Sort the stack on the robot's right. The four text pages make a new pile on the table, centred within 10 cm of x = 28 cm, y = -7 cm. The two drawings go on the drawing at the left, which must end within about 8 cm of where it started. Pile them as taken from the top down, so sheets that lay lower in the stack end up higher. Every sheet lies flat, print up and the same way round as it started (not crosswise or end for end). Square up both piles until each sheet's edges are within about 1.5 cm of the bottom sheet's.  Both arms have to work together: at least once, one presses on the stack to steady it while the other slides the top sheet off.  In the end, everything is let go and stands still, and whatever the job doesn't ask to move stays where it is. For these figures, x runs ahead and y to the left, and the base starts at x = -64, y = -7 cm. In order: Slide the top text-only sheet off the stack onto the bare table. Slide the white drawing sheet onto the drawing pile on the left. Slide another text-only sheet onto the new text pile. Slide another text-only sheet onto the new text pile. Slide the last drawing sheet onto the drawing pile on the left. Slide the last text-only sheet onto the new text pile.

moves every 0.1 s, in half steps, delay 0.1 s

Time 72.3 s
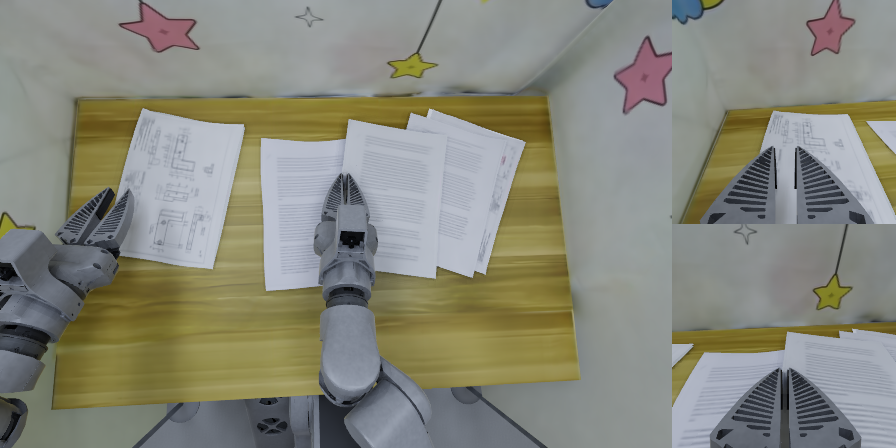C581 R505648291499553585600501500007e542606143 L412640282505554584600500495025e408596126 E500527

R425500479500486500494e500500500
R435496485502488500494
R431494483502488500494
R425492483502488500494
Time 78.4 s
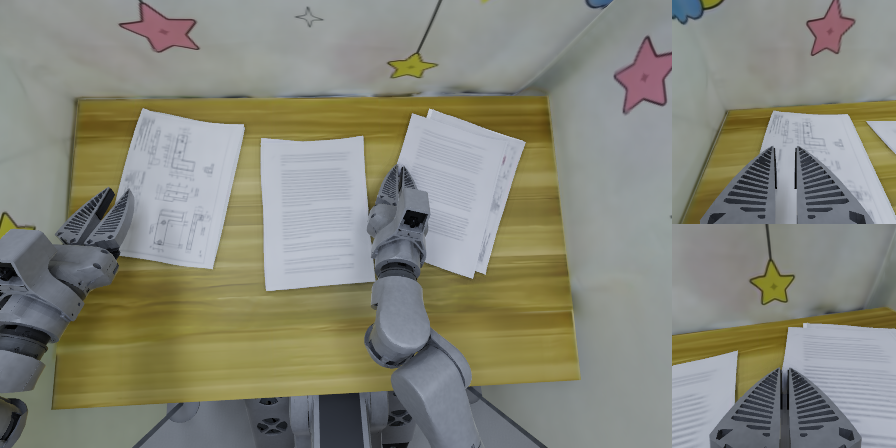C581 R540655300516552584598502480008e550607148 L412640282505554584600500495025e408596126 E500527

R500500500500500500493
R498480500
R496460500
R480464495500498500493
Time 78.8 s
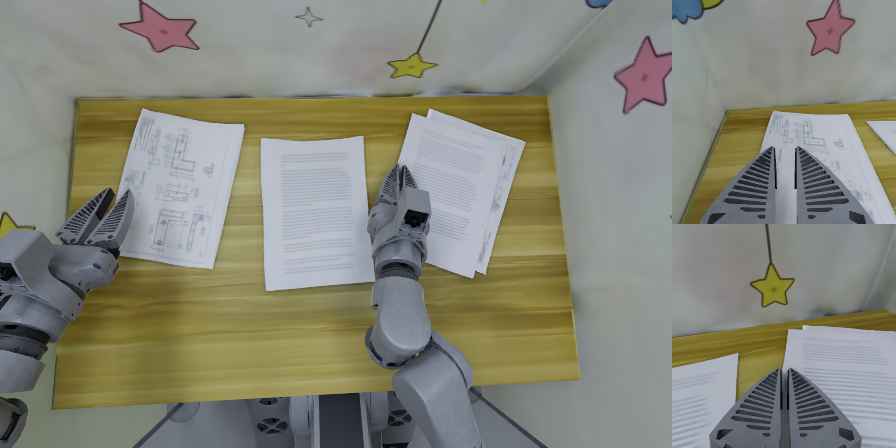C581 R539652300516552584598501480008e549607148 L412640282505554584600500495025e408596126 E500527

R468474493500496500493
R445488484500490500493
R429496479500488500493
R431504477498488500493
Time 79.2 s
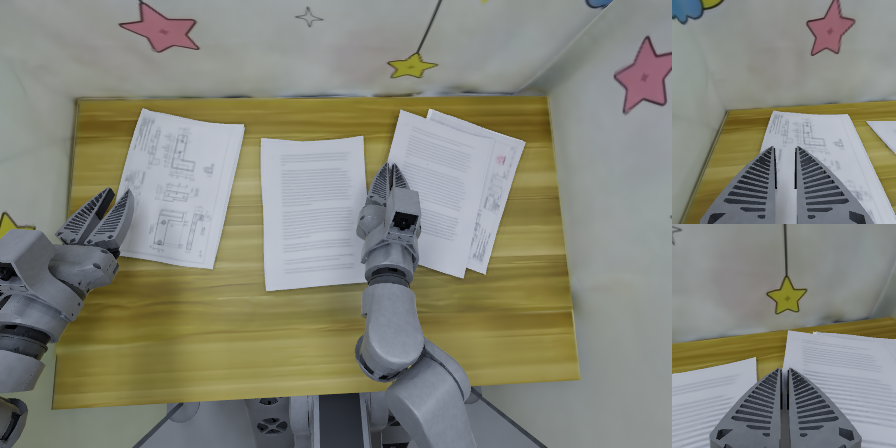C581 R528648297511552585599501487008e547607147 L412640282505554584600500495025e408596126 E500527

R437502479498490500493
R464502488
R488502495
R502504498
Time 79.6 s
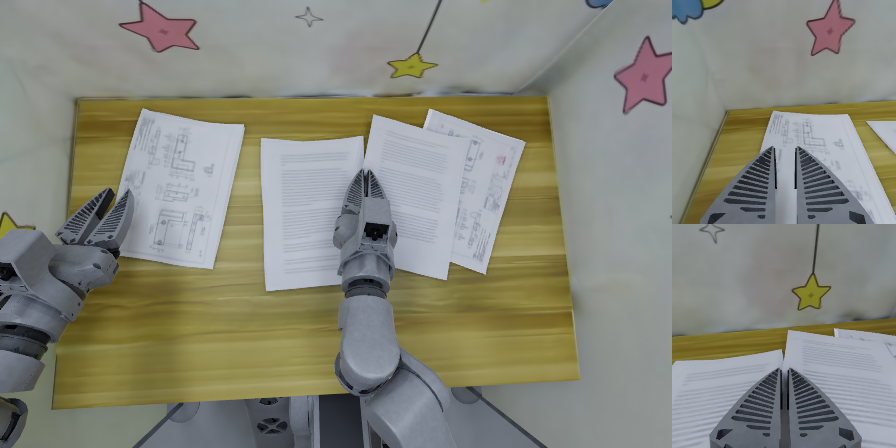C581 R521648295508552585599501490008e546607146 L412640282505554584600500495025e408596126 E500527

R502504498
R502504498
R502504498
R502504498
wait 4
R472500493500494500493
R443500483500490500493
R423500477500486500493
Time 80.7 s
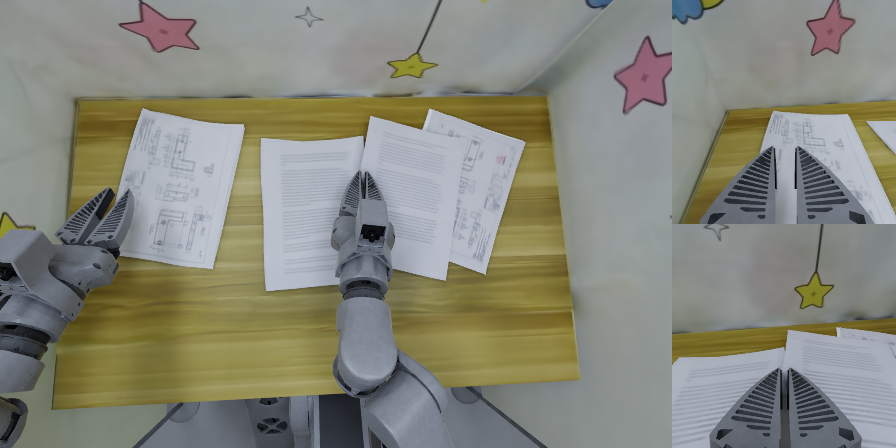C581 R516649294505553585600501493008e545607145 L412640282505554584600500495025e408596126 E500527

R419498476500484502493
R417500476500484502493
R417498476500484500493
R417498476500484500493
